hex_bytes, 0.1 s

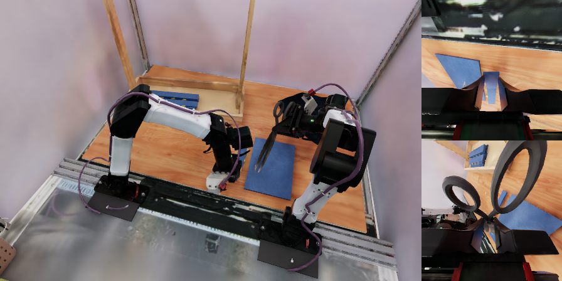R 247 662 607, -71 42 56, 62 75 22, 25. L 79 763 468, 22 94 -25, -92 29 26, 35. Camera 810, 0 77 64, 100 0 0

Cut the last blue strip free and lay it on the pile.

8128037E97F18017FEFFF7F283074A80479B768C6E
